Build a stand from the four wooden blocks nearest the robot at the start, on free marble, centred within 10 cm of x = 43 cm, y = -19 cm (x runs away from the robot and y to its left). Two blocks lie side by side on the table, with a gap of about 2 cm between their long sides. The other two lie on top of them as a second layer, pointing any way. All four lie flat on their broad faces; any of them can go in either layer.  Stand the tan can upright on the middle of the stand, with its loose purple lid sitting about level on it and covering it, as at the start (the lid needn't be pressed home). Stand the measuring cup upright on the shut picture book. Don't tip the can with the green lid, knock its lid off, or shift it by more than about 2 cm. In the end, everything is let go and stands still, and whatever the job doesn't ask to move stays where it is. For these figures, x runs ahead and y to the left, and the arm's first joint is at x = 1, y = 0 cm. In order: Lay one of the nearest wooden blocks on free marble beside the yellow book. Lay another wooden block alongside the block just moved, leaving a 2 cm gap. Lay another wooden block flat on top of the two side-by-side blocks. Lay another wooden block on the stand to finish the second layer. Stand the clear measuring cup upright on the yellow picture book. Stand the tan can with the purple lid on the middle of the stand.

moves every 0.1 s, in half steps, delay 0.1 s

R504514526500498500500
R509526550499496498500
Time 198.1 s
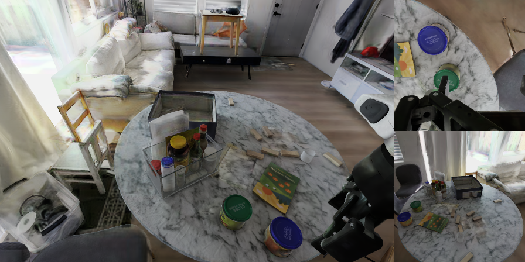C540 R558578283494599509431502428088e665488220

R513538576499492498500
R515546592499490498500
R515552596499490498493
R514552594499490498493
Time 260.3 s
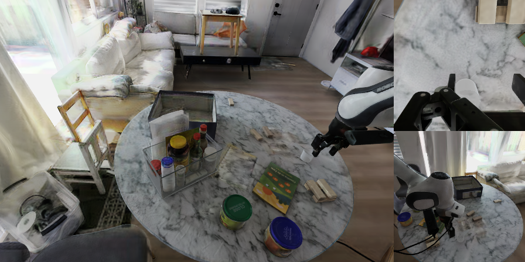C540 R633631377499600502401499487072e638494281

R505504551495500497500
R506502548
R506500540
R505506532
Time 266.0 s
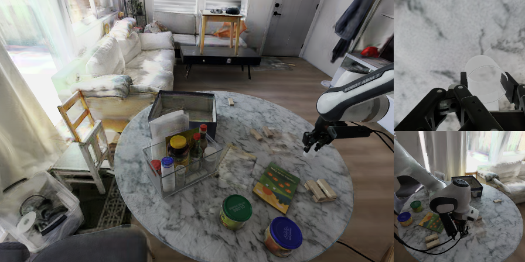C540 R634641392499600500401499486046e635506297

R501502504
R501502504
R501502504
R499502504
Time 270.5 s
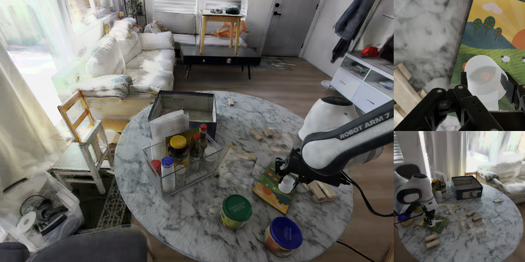C540 R594645352500600500408500539046e623496278

R502496501
R502496501
hold
hold
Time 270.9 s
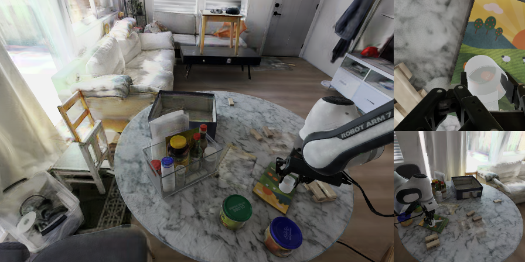C540 R594645352500600500408500538046e624495277

hold
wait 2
R500498500499500498526
R500496500499500498526
R500494500499500498526
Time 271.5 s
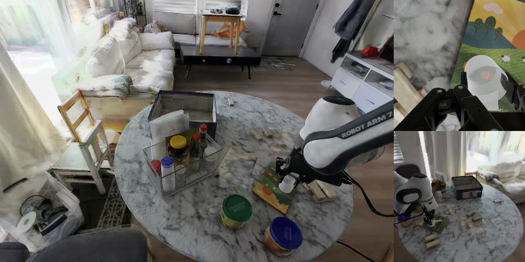C540 R594644352500600500408500538050e624495277

R500492500499500498519
R500478500499500498509
R502464499
R502446493493504504500
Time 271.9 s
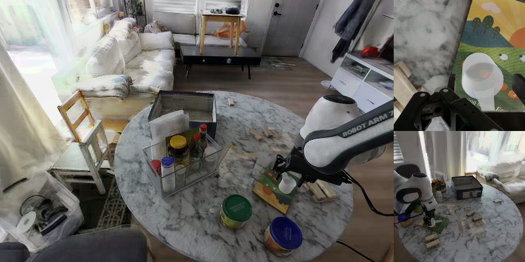C540 R594643353499600500408499538072e625495276

R503434489486508508500
R503438474476516518500
R499448463470520524500
R494466454465522529506
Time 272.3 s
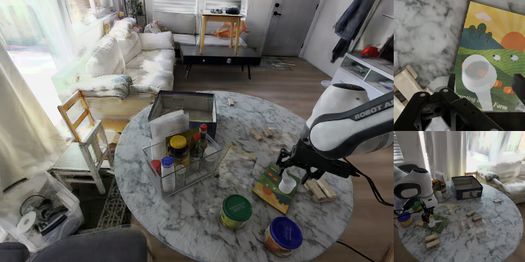C540 R594635350493600494410496543072e629492273

R491482449465524529506
R488494447463524530515
R488502445463524530510
R487506443463524530508
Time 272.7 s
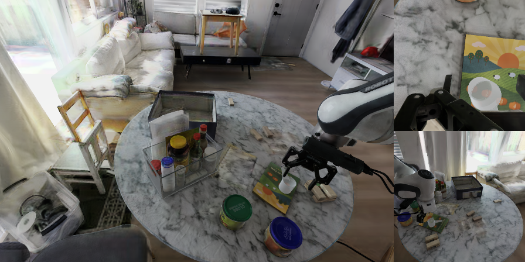C540 R593632342475594478417491556084e633490271

R489510445465524529500
R489516445465524529500
R490520447463524528500
R491524449463524528500
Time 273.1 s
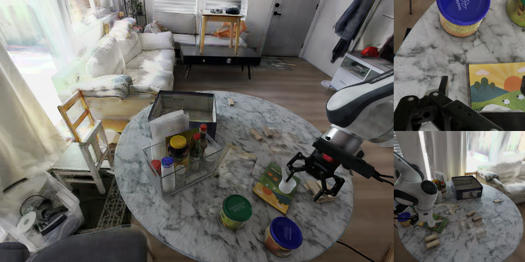C540 R591632332456583467427488567088e635490273

R491526450463524528500
R491528450463524528500
R491528450461524529500
R492528454463524528500
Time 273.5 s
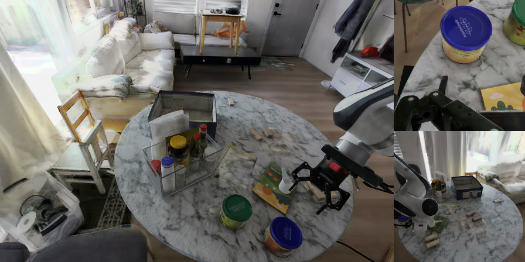C540 R589633324439568460438490578088e636492278

R493528462468522524500
R495528470471518521500
R497522482481512512500
R497524490484508509500
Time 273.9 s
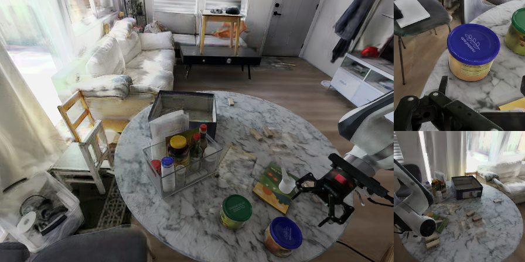C540 R588635317426553458448494585088e636496284

R496524493485506507500
R496524495485506507500
R498528494487506506500
R499530496487506506500
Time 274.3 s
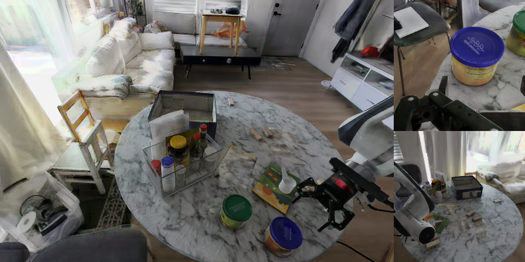C540 R588637315423548458451496587088e636498288

R499530498487506506500
R500526500489504505500
R499522504490504503500
R500516508492502502500
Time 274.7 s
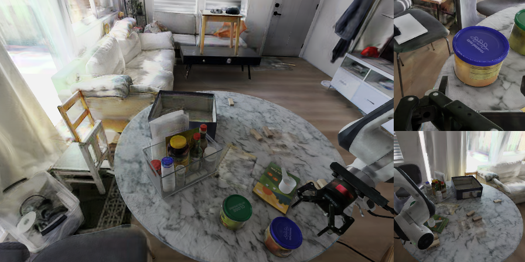C540 R587639313420544459453498588088e635500290

R499514511494500500500
R500512513
R500512513
R500512508
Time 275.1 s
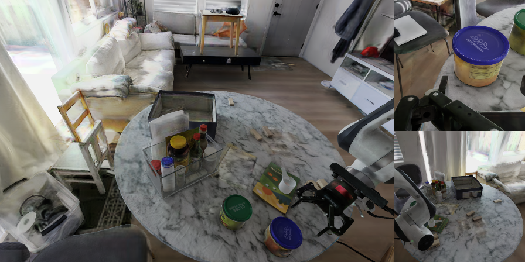C540 R587640313420543459453498588088e635501292

R502512506
R502508501
hold
hold
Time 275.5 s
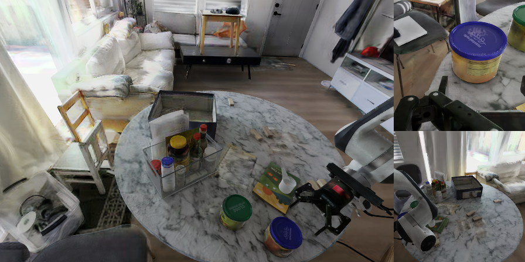C540 R587641314420542458453500588088e635503294

R502494499
R501494498
R503494497
R503494497
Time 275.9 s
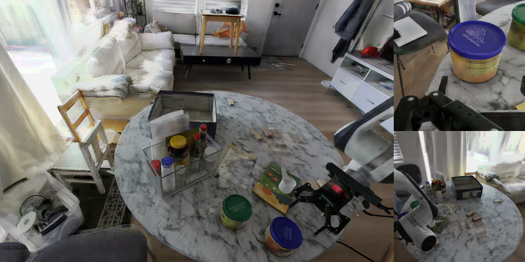C540 R587642315420542458454501589088e634504294

R503494497
R503494497
R501494498
R501494498
R501496498
R501496498
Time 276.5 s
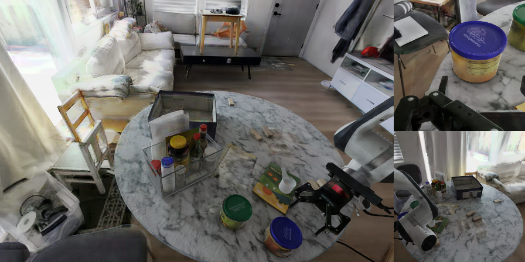C540 R587641315420542457453500588088e635503294

hold
R501500496
R501500496
hold
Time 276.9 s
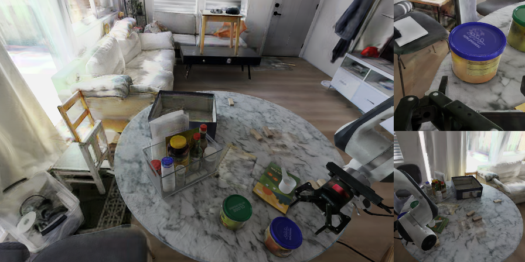C540 R587641315420542457453500588088e635503294

hold
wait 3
R476502489
R451504475
R431512467
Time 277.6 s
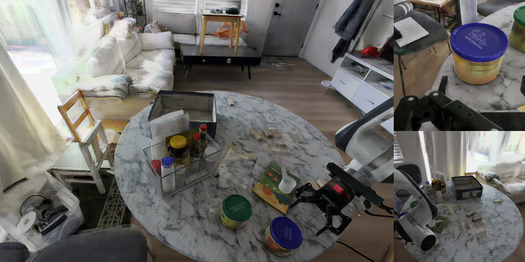C540 R587641313420542457453501588088e634503293

R419522462
R429530467
R442534476
R457536484503504497500
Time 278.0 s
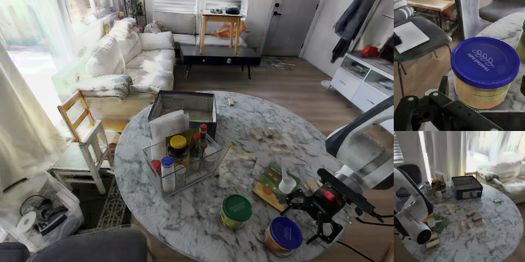C540 R577641308420541456452501588088e631503292

R466536492504504499500
R470538492
R473542494
R472542492
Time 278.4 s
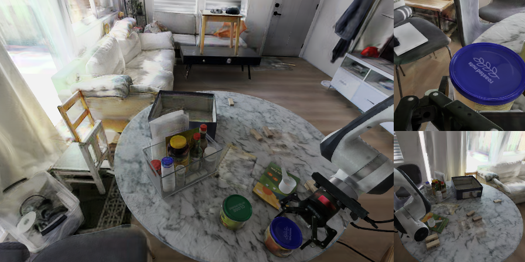C540 R573643306420541457453502588088e629503292

R472542492
R475540493
R476538497
R481534500506500498460
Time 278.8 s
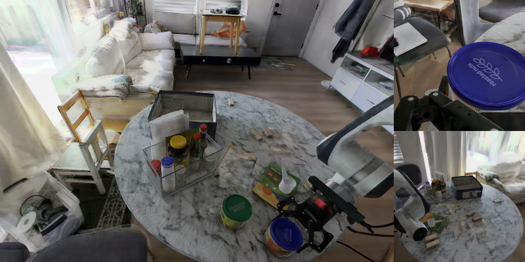C540 R570645304420541457453502588088e628504293

R484532503506502498460
R487530504506502498460
R489530503504502499460
R489530503503500497460
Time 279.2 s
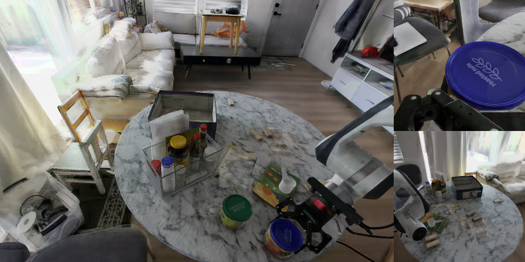C540 R569645304419541457453501588084e627504293

R489530503503500497460
R490530503
R494530502
R497530503
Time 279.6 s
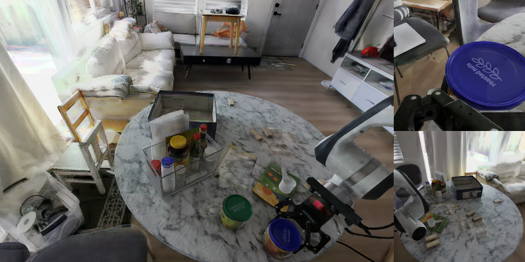C540 R568645304419541457454501589084e627504293

R499530502
R499520502
R499510502
R499490502
R499470502
R499470504
R501470502
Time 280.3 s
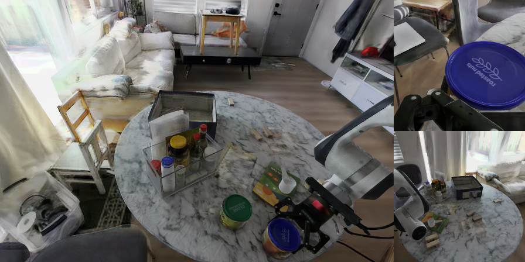C540 R568645304419541458454500589084e627504292

R502472499
R503472497
R503472497
R503472495
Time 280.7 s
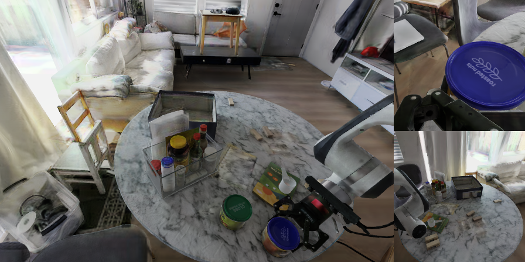C540 R568645305420542458453499588084e627503291

R503474495
R505480494
R505486494
R503494497
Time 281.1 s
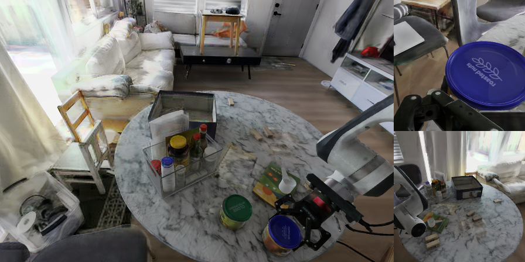C540 R568642305420543458454500589084e628501289

hold
R502504501
R501506502
R501506502
R501506502
R501506502
R501506502
R499504502
R498504501
R498504501
R499502502
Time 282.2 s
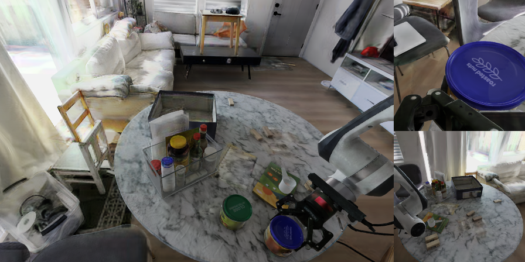C540 R568641304420543458454501589084e628501288

R497502503
R497500503
R497500503
hold
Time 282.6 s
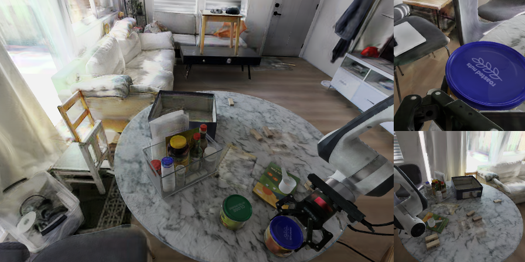C540 R568641304420543458454501589084e628501289

hold
R517496514501498502490
R533494526501494502490
R555492542501492502490
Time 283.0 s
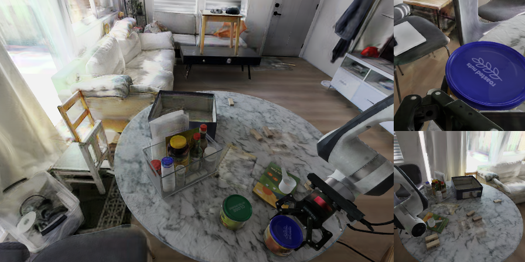C540 R569641305421543457453501588084e629501289

R566490553501490502490
R572490559498490501490
R572490559498490501490
R570490558496490499490
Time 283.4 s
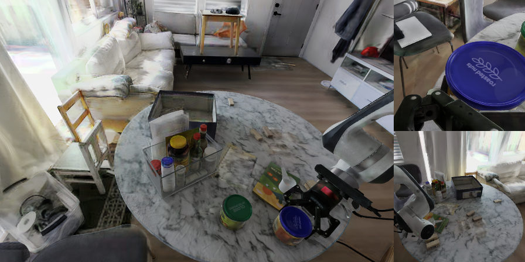C540 R577640311423543453448499585084e631502291

R567492557496490499490
R567492555496490499490
R567492557496490499490
R567492557496488499490
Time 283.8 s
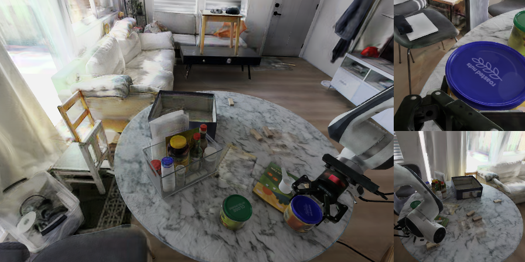C540 R590638320426543448442498582084e635505295

R568492559496488499490
R566492559496488499490
R566494559496490499490
R566494559495490497490
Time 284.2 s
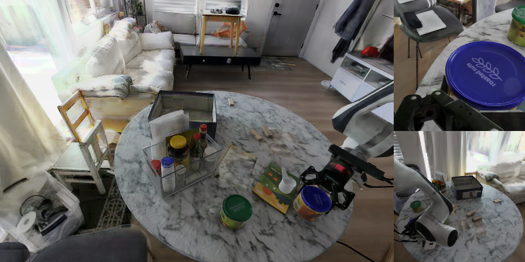C540 R601637328429543444437498578084e638508300

R569494561495488497490
R569494561496488499490
R567496563498488499490
R564500560498488499490
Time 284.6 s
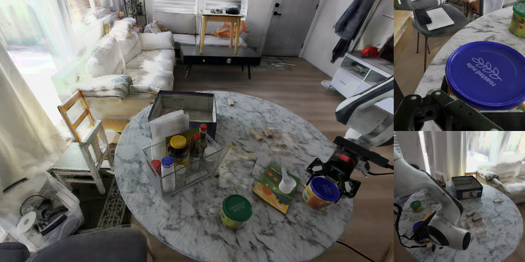C540 R612635336433543439432499574084e641512304

R559502555498490499490
R546502547496492501490
R537506539496492501490
R529510533498494501490
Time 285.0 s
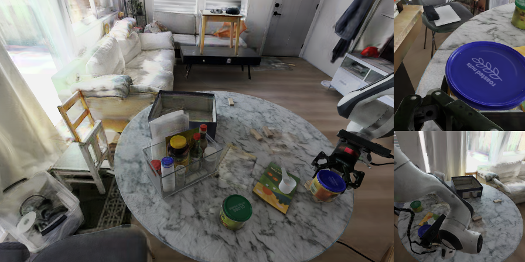C540 R621635343436543436429500570084e644518308

R523512528498494501490
R520510523
R517506520498496501490
R511504515
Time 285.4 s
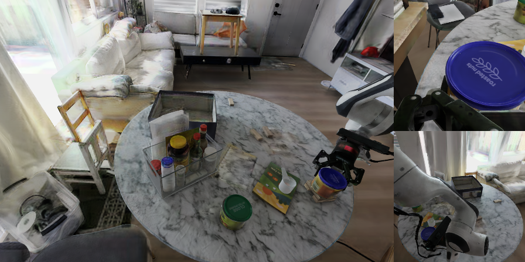C540 R625637346438543434427501568084e645522311

R505506511
R502512508
R499514504
R499514504
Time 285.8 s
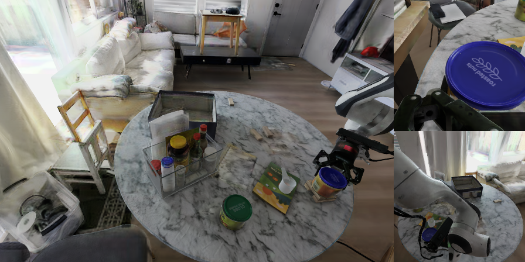C540 R626638347439542433426501568084e646524312

R499514504
R499514504
R499514504
R499514504
R499514504
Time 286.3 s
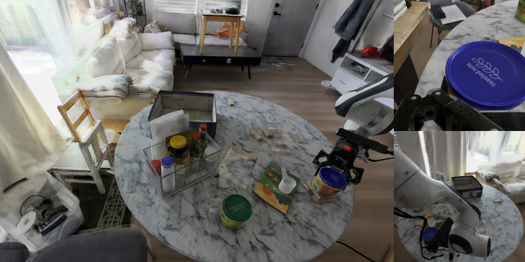C540 R626638347439542433426501568084e646524313

R499514504
R499514504
R499514504
R499514504
